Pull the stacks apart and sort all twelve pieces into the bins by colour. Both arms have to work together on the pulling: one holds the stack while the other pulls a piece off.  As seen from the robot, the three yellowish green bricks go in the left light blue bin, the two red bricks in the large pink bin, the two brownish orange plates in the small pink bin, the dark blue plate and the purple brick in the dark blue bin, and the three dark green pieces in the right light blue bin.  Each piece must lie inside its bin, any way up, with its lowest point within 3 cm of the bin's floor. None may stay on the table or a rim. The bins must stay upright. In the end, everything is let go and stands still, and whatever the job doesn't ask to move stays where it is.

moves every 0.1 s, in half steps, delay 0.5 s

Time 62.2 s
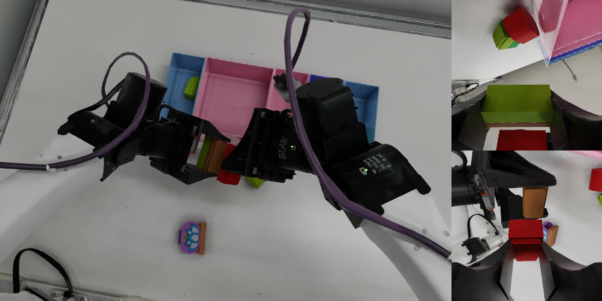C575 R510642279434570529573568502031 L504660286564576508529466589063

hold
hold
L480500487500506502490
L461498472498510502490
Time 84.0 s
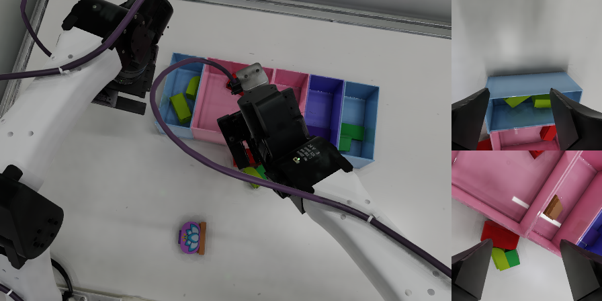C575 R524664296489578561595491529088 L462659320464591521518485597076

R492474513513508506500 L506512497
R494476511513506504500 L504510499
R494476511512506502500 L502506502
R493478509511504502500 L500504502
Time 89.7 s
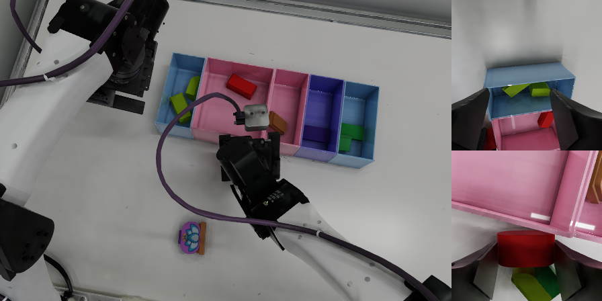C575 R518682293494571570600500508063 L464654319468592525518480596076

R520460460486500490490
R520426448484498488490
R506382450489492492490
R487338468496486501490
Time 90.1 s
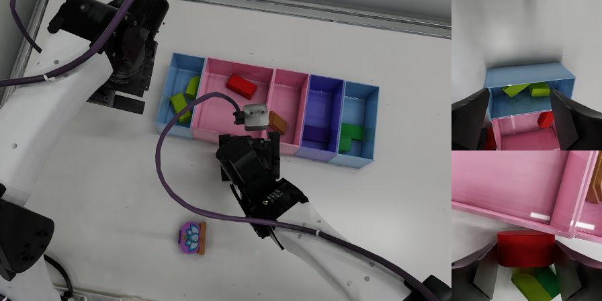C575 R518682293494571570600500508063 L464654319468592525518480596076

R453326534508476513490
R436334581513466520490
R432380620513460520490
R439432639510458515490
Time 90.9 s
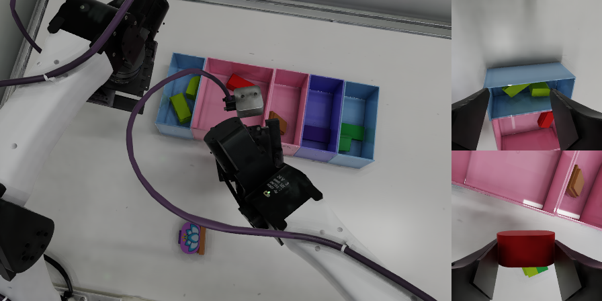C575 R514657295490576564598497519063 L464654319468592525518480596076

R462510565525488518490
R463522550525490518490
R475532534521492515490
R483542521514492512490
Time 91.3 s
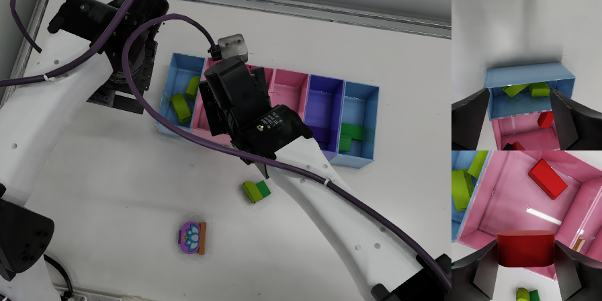C575 R510664316484577562596497528063 L464654319468592525518480596076

R485524519512492510490
R483502521512492512490
R482486517512492510514
R482482515512492510510
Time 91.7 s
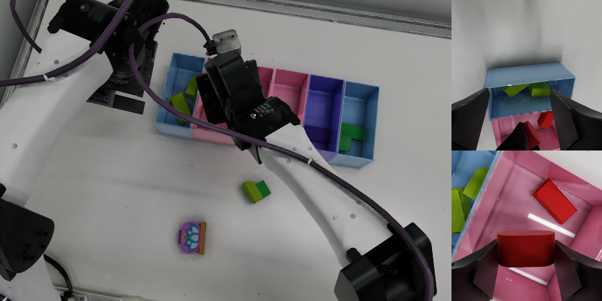C575 R509674320482575563595498530063 L464654319468592525518480596076

R484480515510492511510
R483482511509490509500
R483482511507490509500
R483482511509490509500
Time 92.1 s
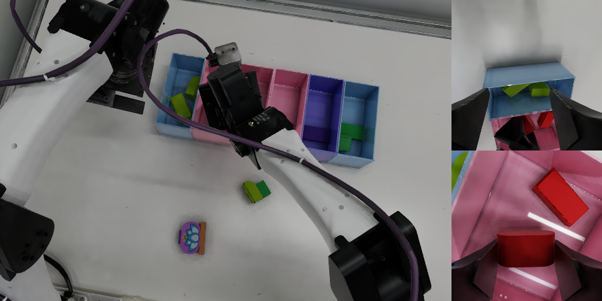C575 R509680320482575563595498530063 L464654319468592525518480596076

R485482510507492509500
R487482508507494507500
R491480506505496505500
R492480503
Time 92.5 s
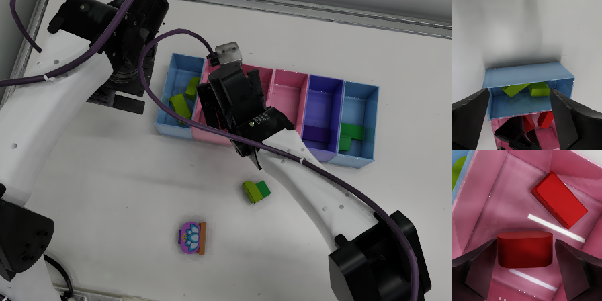C575 R509680320481575564595498530073 L464654319468592525518480596076

R494482503
R496482503
R498482502
R498482502
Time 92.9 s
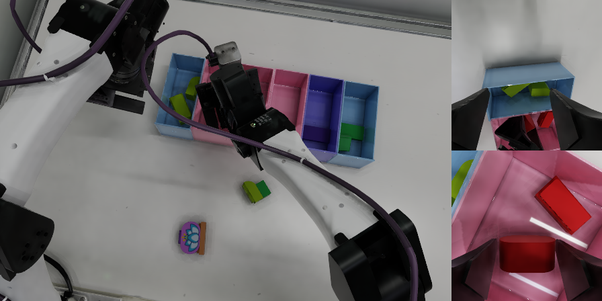C575 R508680321478573565594500533073 L464654319468592525518480596076

R498482502
R498484502
R500484502
R500484502
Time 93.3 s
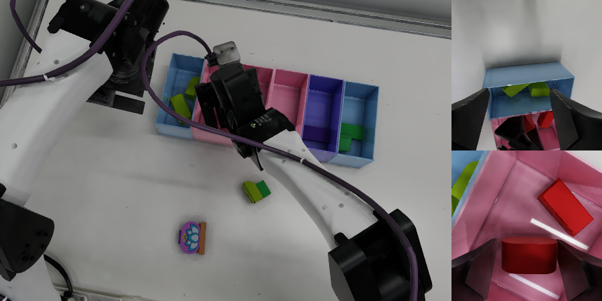C575 R508680321476573565594500534073 L464654319468592525518480596076

R500488502
R502496502
R502504500
R502506500
R500506498
R502506500
R500506500
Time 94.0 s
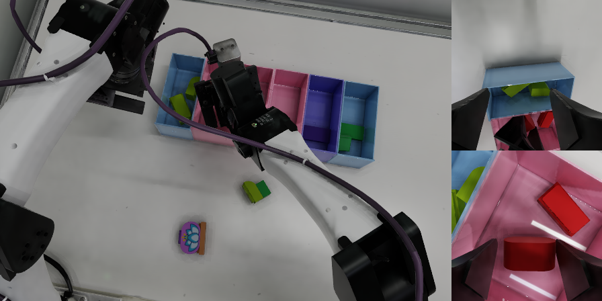C575 R507677322476571566594501534073 L464654319468592525518480596076

R502506500
R500506500
R500506500
R500506500
R505502491495500497500
R510498484491500493500
R509470482489500494500
R508438487491500495500
R508396497502498502500
R508366501511496506500
R530370483516494510500 L520502501502524498500
R554380469518492511500 L543504503503548495500
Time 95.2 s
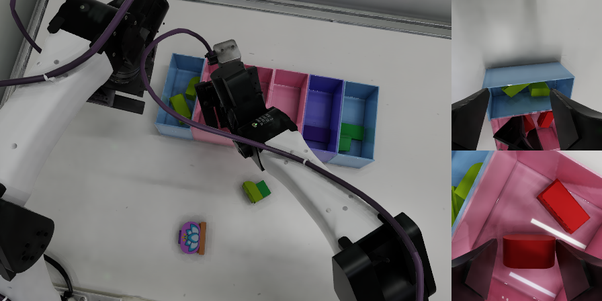C575 R509679320477574563594500534073 L464654319468592525518480596076

R592416439511492506500 L572510483503586495500
R612442426509490503500 L601514458501616496500
R622458414506490501500 L623512434504634497500
R622460404506486501500 L632506428508642497500
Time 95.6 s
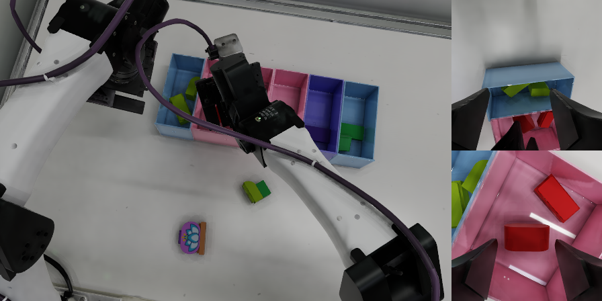C575 R509666318476574563594501534073 L464654320468592525519480596076

R622458400507484503500 L630512427512642498507
R620456398509482503500 L626516427514642500507
R618460398509482503500 L625518430518640501508
R616468390507480503500 L625516430522640501500
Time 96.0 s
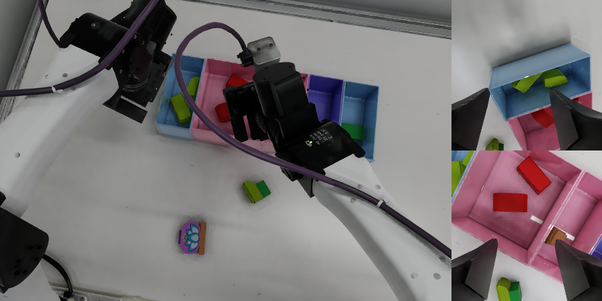C575 R527656305475573564594502535073 L472658314479592533556484581076

R613476395504484501500 L627514429530640499505
R610482400504486501500 L627510429534640499500
R586488430504494499500 L628508429540638496500
R565494453504500499500 L630506429544636495500
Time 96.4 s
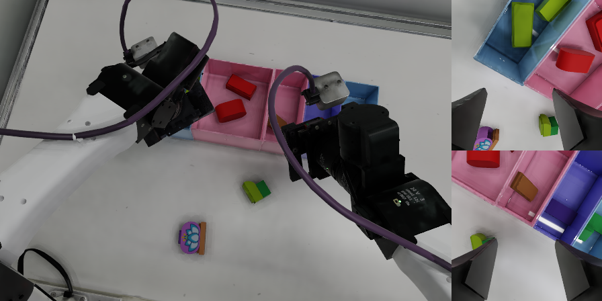C575 R548648288472570566593503537073 L488662302501592540594485532083

R529506477 L620510424541626493500
R508516489496494501500 L611510420539616492500
R497520494494492501500 L582508432527586492500
R495518497494492501500 L560506444517560491500
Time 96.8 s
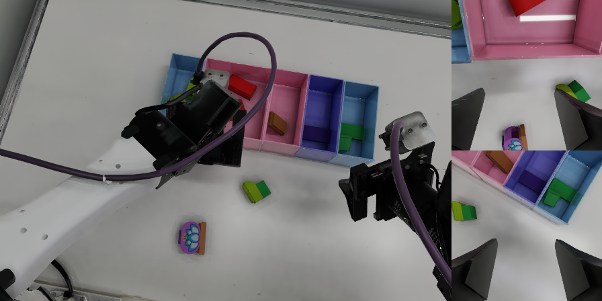C575 R569641274472565571593501536073 L503667290523589540594490469088

R497518496494494501500 L539496467508536489500
R498518498494494499500 L527494480504522489500
R500516498494496499500 L522494484502516489500
R498514498494496499500 L522492484502514489500
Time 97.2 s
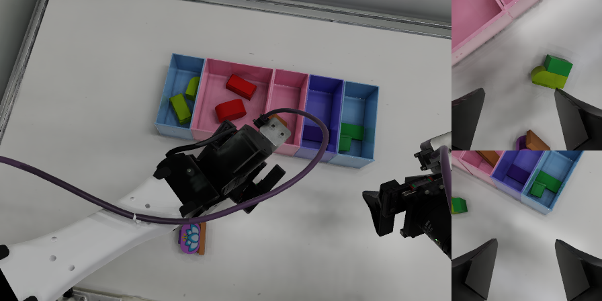C575 R572640271473563573594500535073 L516672278540585534565500424088

R500512500 L520492485502514488500
R500504500 L520494485500512488500
L518492485500512490500
L517488491501508492500
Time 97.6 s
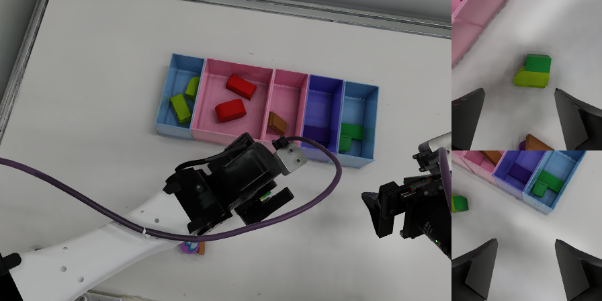C575 R572640271472564572593500536073 L519673276543584532557502418088

R500496502 L514488496501504494500
R500496502 L506494499
R500496502
R500496502 L496504501
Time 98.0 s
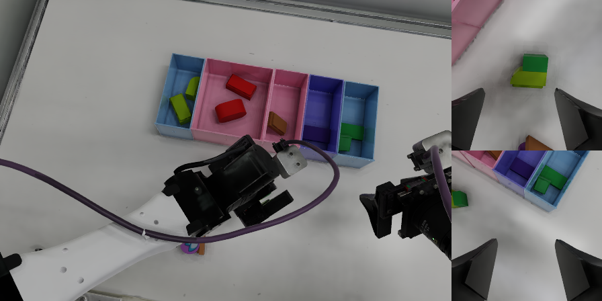C575 R572642270471565570593501538073 L520673275546583531554501416088

R500496502 L496504501
R500496502 L496504501
R500496502 L496504501
L496504501
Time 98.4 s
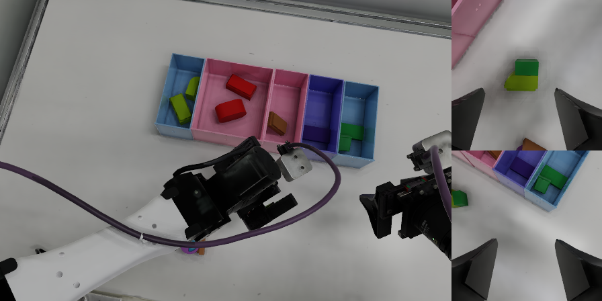C575 R572642270471565570593501538073 L522672274550581530552499415088

R500496502 L496504501
R500496502 L496504501
L496504501
L496504501
L505508503502502498500
R500496502 L513512506503506495500
L515530508505506495485
L520546509505508495485
L511562506502506498488
L504574499498506502500
L499562496497504505500
L500546498497504505500
L504528501
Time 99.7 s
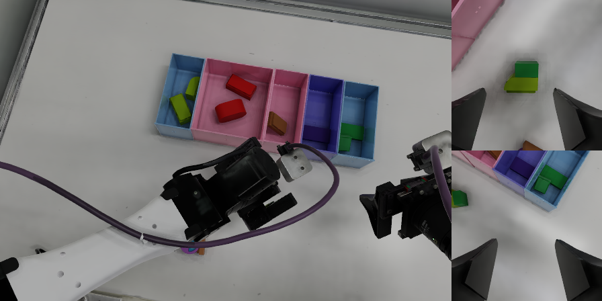C575 R572642270471565570593501538073 L523673275552580531552500414073

L504520501
L504518501
L504518501
L504518501
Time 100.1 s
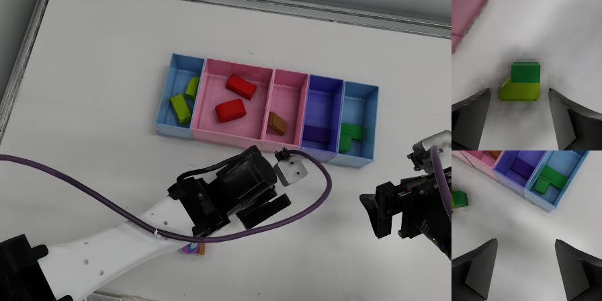C575 R572642271471565570593501538073 L522681274550581529551500414073

L502518502
L502516502500504500460
L502508502500502500460
L500502502502502498460
L500500502500500500460
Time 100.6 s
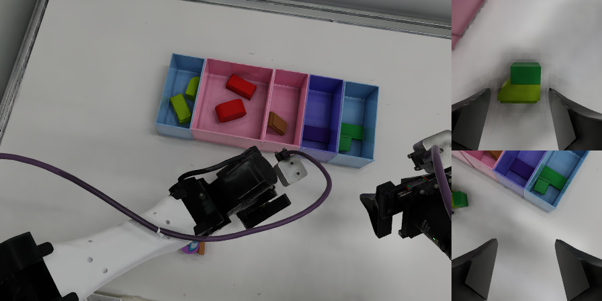C575 R572642271471565570593501538073 L522682274550581529551500414073

L498500502500500500460
L498500500500500500460
hold
hold
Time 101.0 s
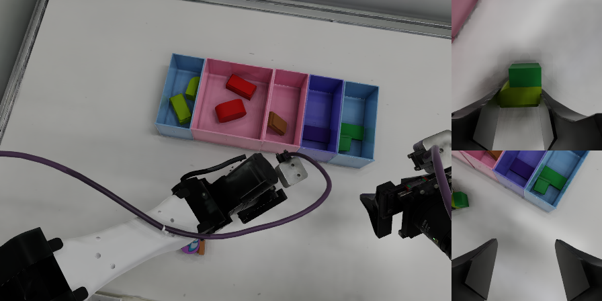C575 R572642271471565570593501538073 L522683274551582528549500413046

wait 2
L491496493497500505490
L484490488493500507490
L494454489496506501490
L506416489499514494490
R473506482482496515500 L528368498515532469490
R443512462462490528500 L557322515533548440490
R399502453437482548500 L558304523552562419490
R368496446417476562500 L544314521565568411490
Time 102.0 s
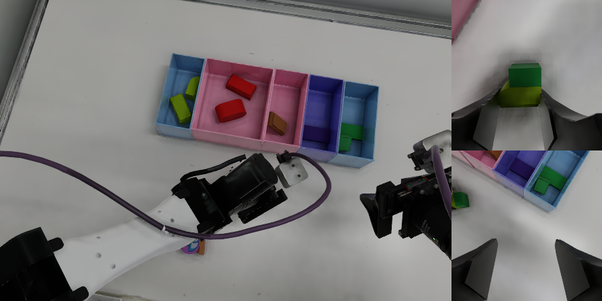C575 R572642271471565570593501538073 L522684274551582528548500412046

R347484453407474565492 L522348509572568420490
R345476458403476564492 L514364502577566425490
R355478480415482554492 L508382501575556436490
R366480501428486544500 L502392502572548444490
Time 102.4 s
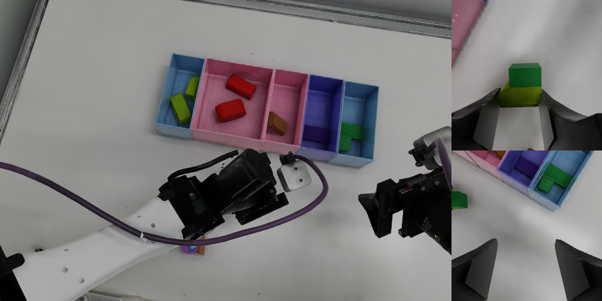C575 R569641270465569563592511538073 L526667274568569523533500406046

R387498504448490530500 L499420504553532461490
R405514501461492520500 L495448505534518474490
R432522482472494513500 L498458502522510484490
R454520479479494509500 L500468500513506490490
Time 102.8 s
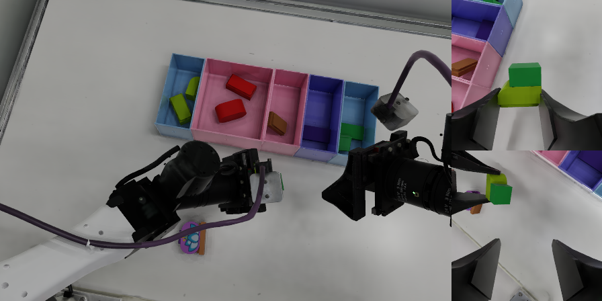C575 R548638272439574529578549538064 L525655275591539516509519402046

R473510480487496508500 L502470500509504493490
R481504485491498507500 L502472500507502493490
R486502486493498507500 L500474502505502493490
R486504486493498505500 L500474502505500493490
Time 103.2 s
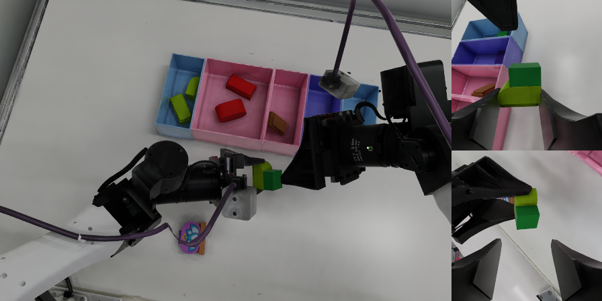C575 R533640276431572512571563531063 L524650276596524510501535406046

R485504484491496506500 L500478502505500493490
R487504484491496506500 L500480500503500495490
R487504484493496505500 L500488500
R492506487492498503500
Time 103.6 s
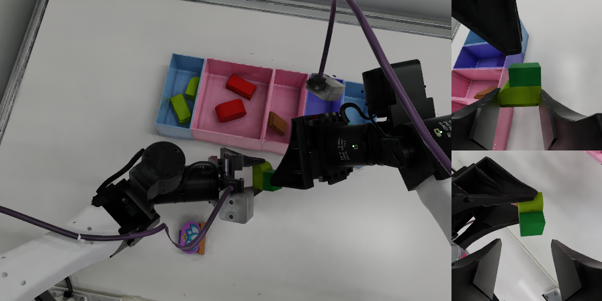C575 R531640275431572511571564530063 L524650276597523509500537407046

R496506488494498501500
R501508492 L500504500
R503510491
R503508493 L500504500
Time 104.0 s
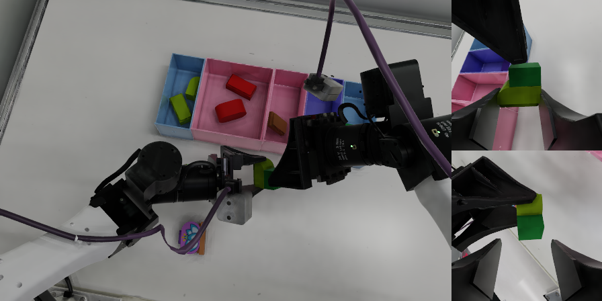C575 R530640275430570510569565530063 L524646276598520510501539408046

R503506495 L500504500
hold
hold
hold
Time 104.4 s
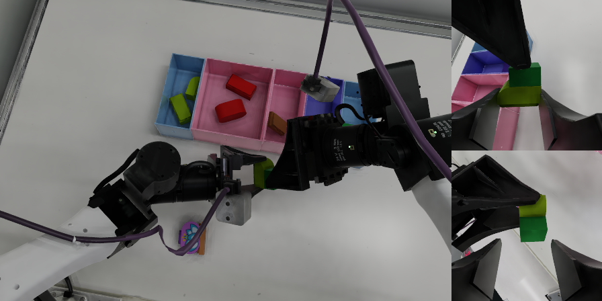C575 R529640274429570508568567529063 L524646276598520510501539408046

hold
hold
R499502508505500503500
R496504513507500507500
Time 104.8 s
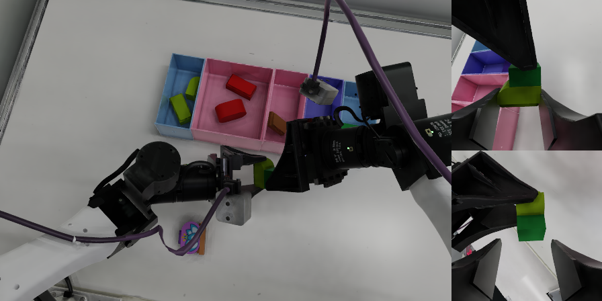C575 R529641273429570507569567528063 L524646276598520510501539408046

R490516516507500507500
R484524517507500507500
R482520513505500505491
R483518511503500504491
R485508508503500504494
R489502506
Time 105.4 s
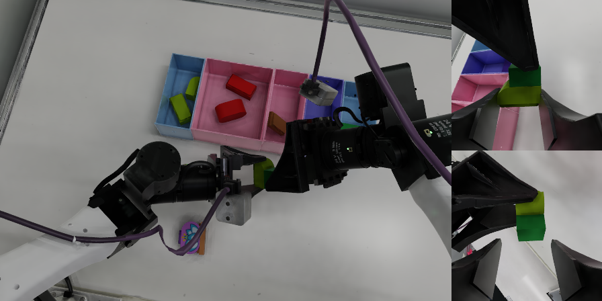C575 R529642273428570506568568528063 L524646276598520510501539408046

R491500507
R493498507
R493498507
R493498505
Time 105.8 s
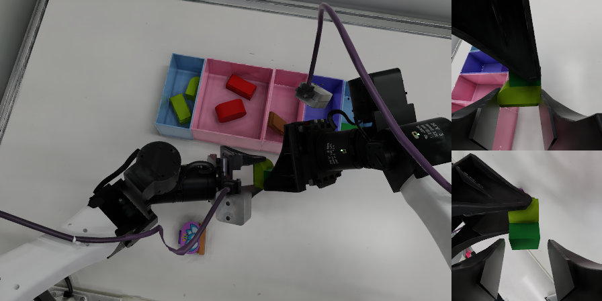C575 R528646273428569506568568529054 L524647276597520509501539408046

R495498505502500502460
R496498503502500502460
R498498502502500502460
R498498502502500500471
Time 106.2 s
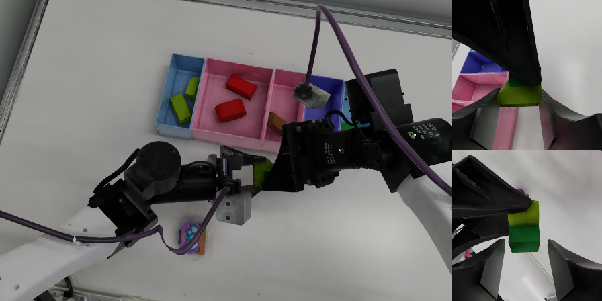C575 R528646274428569507567568529054 L524647276597520509501539408046

R498496502502500500471
R498496502502500500471
R502494502
R506490501
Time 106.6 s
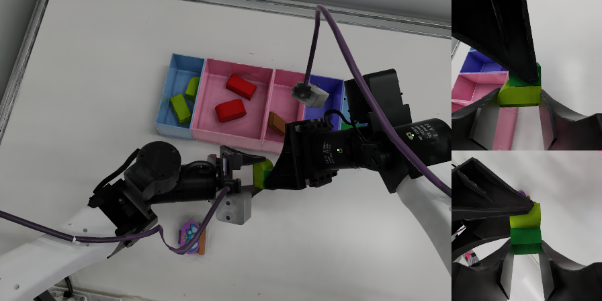C575 R527646274427568507567568529031 L524647276597520510501538408046

R516482497
R525476494
R535466490
R542456483
R546452485
R548452484
R538460486 L498504502
R522462488506498499490 L498504502
R515466492508498499490 L498504502
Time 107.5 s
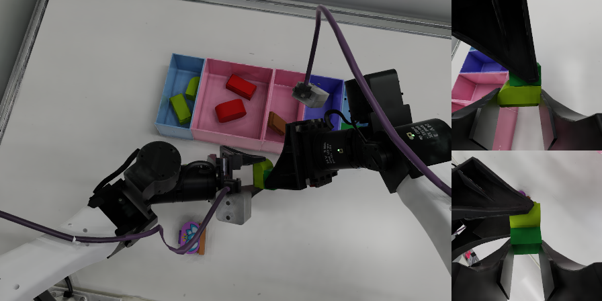C575 R527645274426567506566569529031 L524646276598520509501539408046

R513466494508498499490
R514466496508498499490
R514466496508498499490
R512470498508500499490
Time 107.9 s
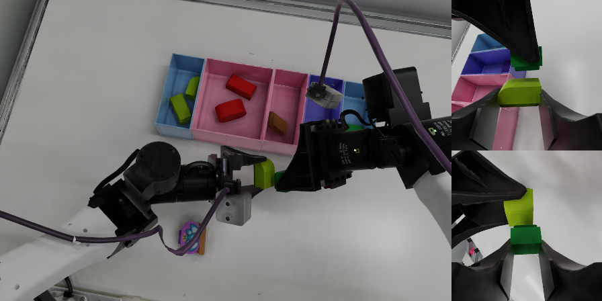C575 R532644272427568505567570527031 L524646276598519509501539408046

R510480496
R506494497
R502504500
R501508504
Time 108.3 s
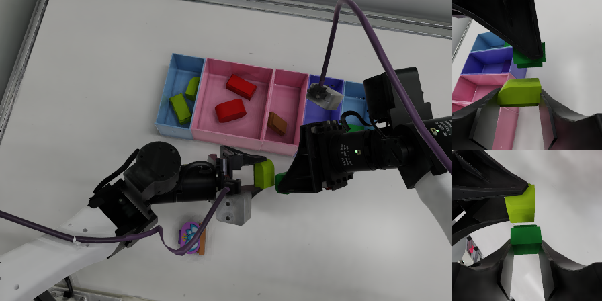C575 R532642272427568505566569528031 L524646276598520509501539408046

R501508504
R501508504
R501510504
R501508504
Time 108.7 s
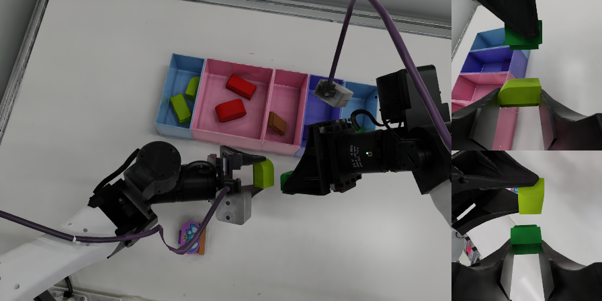C575 R533638271427568507566569530031 L524647276597520510501538408046

R501508504
R501508504
R501508504
R523522519516486485490
R548536533534472472490
R585548574559452452490 L495522517498494514490
R615552601575436439490 L490546536494488527490
R631550625580426429490 L484560577493478546490
R640550630579420421490 L479568609495472558490
R640548628567418414490 L469564626496472567490
